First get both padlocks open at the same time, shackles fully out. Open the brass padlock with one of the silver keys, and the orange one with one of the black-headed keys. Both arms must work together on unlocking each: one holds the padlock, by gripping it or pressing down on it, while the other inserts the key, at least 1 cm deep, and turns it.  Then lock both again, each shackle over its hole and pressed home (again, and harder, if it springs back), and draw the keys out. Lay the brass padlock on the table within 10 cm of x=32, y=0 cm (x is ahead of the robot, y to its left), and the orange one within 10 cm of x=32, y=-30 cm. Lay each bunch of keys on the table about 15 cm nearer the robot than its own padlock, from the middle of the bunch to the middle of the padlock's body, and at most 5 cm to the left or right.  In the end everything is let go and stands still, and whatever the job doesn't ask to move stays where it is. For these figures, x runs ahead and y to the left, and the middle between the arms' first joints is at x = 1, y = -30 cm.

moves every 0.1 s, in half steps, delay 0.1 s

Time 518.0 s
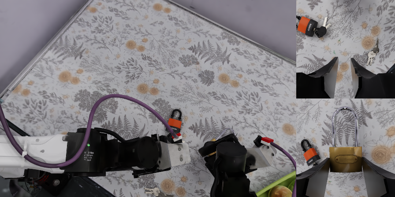C570 R543673278521571567557547432057 L504669259566575505507501400024

R468370618586480568490 L530568388499518503500
R468366620588480567490 L532570399499516503500
R467368616586480568490 L527560435499508498500
R467364609586480568490 L522550464
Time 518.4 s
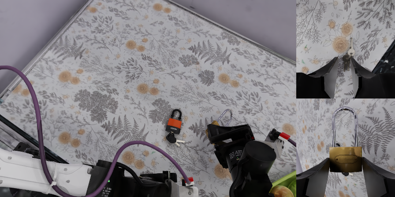C570 R543668290503557582542574447057 L506679244563578498496501400024

R470354605589480569490 L517524489498496494500
R472340601594480568490 L509514499498494494500
R458330591591482560490 L499514506
R445320578588482553490 L493518507
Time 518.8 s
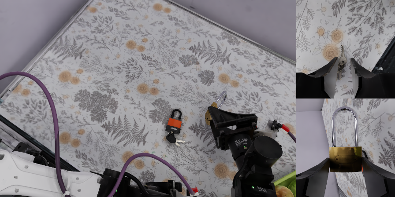C570 R541666302488536593516593466057 L510680242566575497495499400024

R438312559578484536490 L488522508502496503500
R435308544569486522490 L487522506503496505500
R446326527560488512490 L487522506502496506500
R466350517549492506490 L492516505
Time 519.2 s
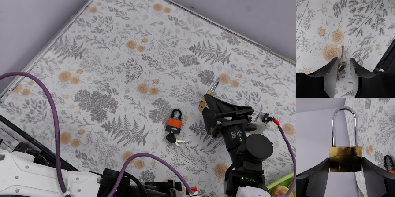C570 R534659309481519596502598481057 L509681243566575498497500400024

R484366512544496505490 L494510502
R490372511542496502490 L496504500
R493374512542496502490
R493374512542496502490
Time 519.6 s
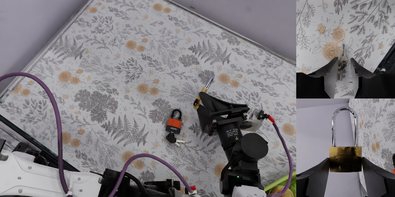C570 R532658309480518596501598482057 L509682243565576499498500400024

R492378510540496500490
R493394504535496499490
R494418499528498499490
R493450497518498498490
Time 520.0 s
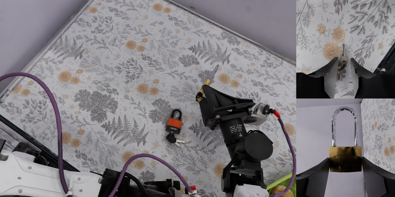C570 R532645311480504598500600496057 L509682243565576499498500400024

R494484499508498497490
R497508499
R501516502
R501518502
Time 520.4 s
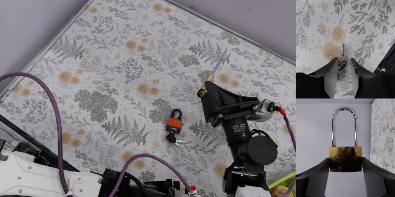C570 R532640310479498598501600502057 L509682243565576499498500400024

R501516502
R501516502
R501516502
R501516502
R501516502
R501516502
R501514502
R500514500 L503512501501498497500
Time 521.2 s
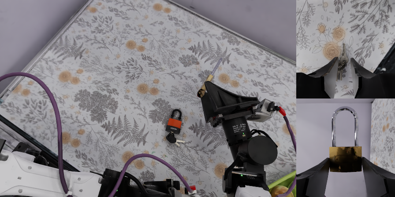C570 R532641310479499598501600502057 L508682243565576499498500400024

R500514500 L503524501500496496500
R500512500 L504538502501494494500
R500510500 L507546500500492493500
R500506500 L515538498499494491500
